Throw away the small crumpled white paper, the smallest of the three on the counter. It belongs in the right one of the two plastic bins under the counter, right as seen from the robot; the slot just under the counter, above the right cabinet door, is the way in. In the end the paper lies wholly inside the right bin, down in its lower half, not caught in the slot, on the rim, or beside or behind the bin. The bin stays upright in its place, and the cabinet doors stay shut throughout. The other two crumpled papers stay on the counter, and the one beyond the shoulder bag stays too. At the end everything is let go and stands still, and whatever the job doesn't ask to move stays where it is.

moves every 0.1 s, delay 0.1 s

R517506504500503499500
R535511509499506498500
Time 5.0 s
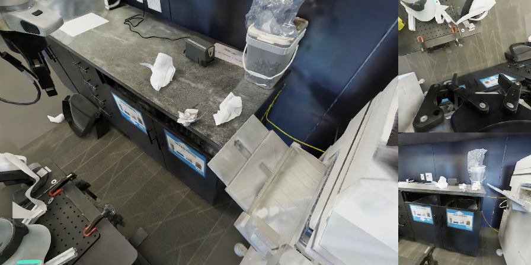C553 R395596359480598497444491582089e350517256

R558519515499509496500
R574524519498512495500
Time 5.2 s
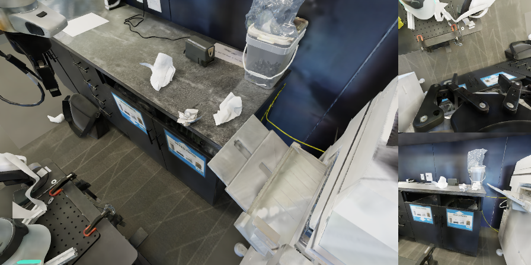C553 R401598360482598499447491584089e352516258

R583527522497513495500
R586527525497514495500
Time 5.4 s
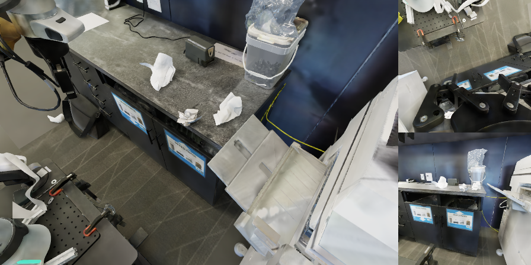C553 R409601362484599499451492587089e355515262

R586527526497514495500
R586527527497514495500
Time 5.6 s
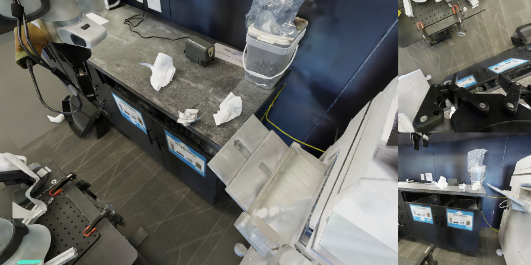C553 R421605364486599499456494590089e361514269

R585527527497514495500
R585528527498515495500
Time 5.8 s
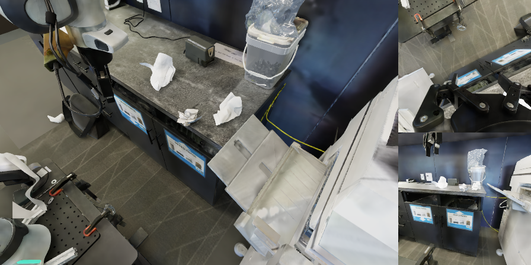C553 R433610367488599500463496593089e368515275

R586529527498515495500
R586530526498515495500
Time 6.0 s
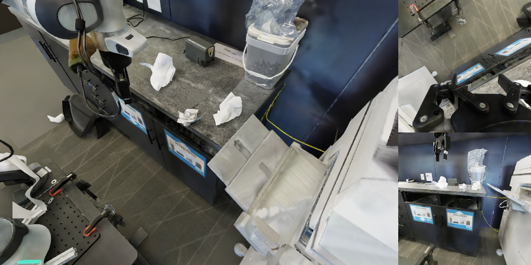C553 R447615371491600500471497596089e377516283

R586531526498514495500
R586532527499514495500
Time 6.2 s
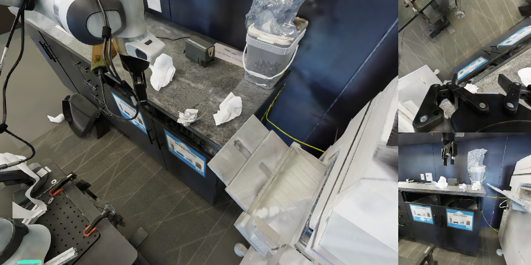C553 R459620374493600500478498598089e384519289

R583533526499514495500
R581533525499514495500
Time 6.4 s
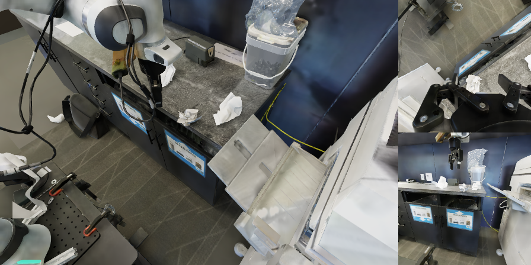C553 R470625377495600500485499599089e392523295

R569529522499512495500
R559525519499510496500
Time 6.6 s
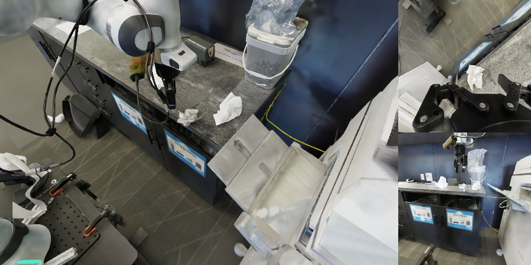C553 R480630379497600500491499600089e398527300

R540515514499506497500
R525506510500504498500
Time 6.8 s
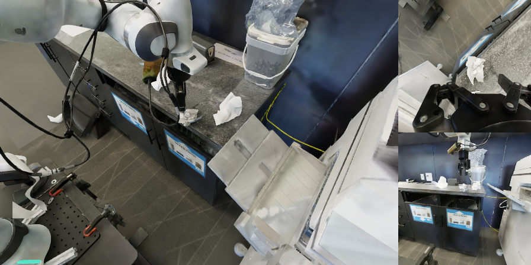C553 R485633381498600500494499600089e402530302

R515499506500502498500
R510496503
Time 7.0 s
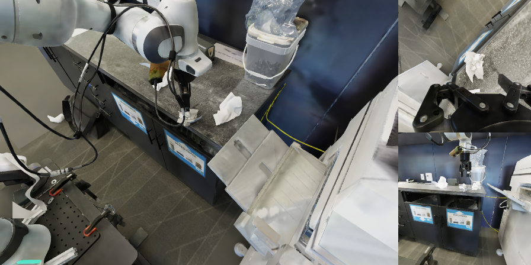C553 R488635382498600501495499600089e404533304

R507496501
R506497500
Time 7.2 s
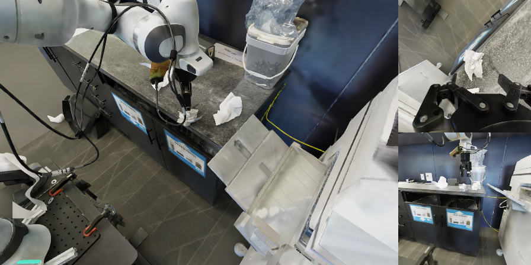C553 R489634383499600501495499600089e404533304

R505499499
R503500499
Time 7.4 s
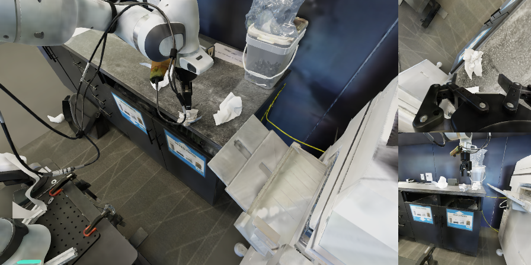C553 R490634383500600501496499600089e404533304

R502501500
hold
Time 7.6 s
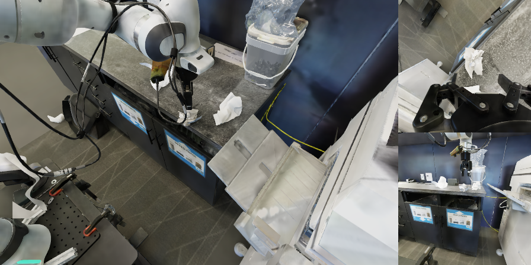C553 R491634383500600501496499600089e405533304

hold
hold
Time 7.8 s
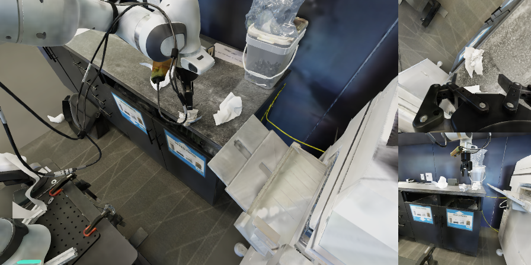C553 R491634383500600501496499600089e405533305

R498499500
R498499499
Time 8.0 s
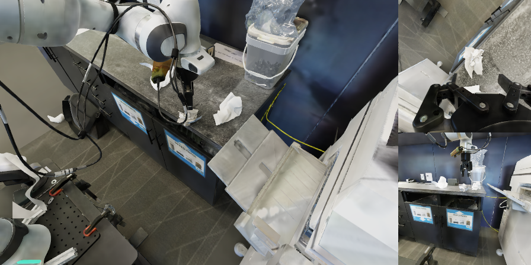C553 R491634383500600501496499600089e405533305

R498499499
R498499498
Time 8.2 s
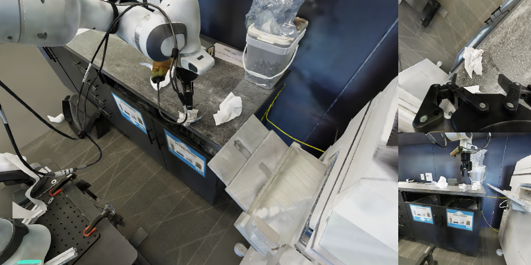C553 R491634383500600501496499600089e405533305

R499499499
hold
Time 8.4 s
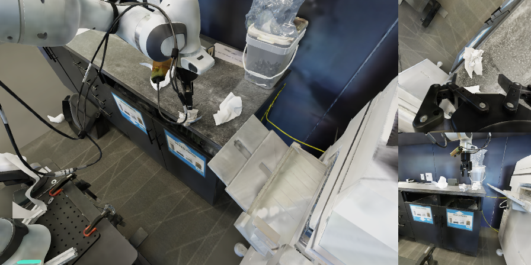C553 R491634383500600500496500600089e405533305

hold
hold
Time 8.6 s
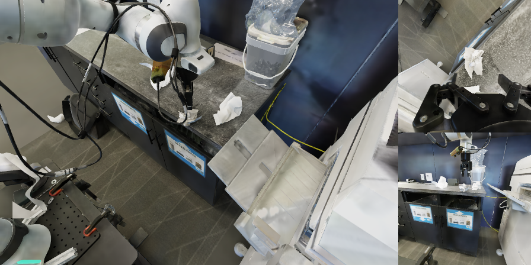C553 R490634383500600500496500600089e405534305

hold
R498515500
R496530500
R496546500
R498557501
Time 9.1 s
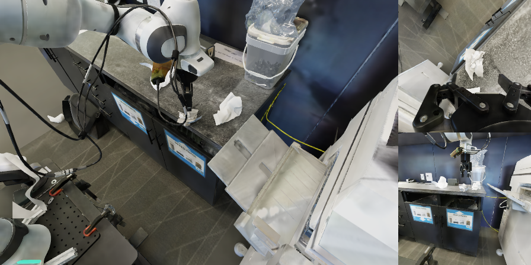C553 R490637383499600500496500600089e406534305

R500555502
R501549502
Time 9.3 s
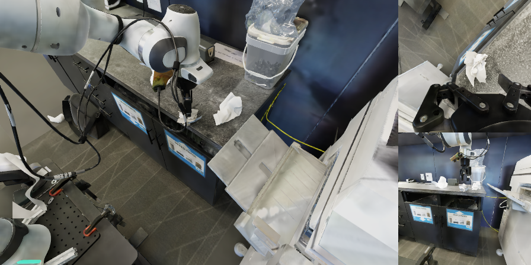C553 R489645382498600499496501600089e407536307

R501536502
R502526502
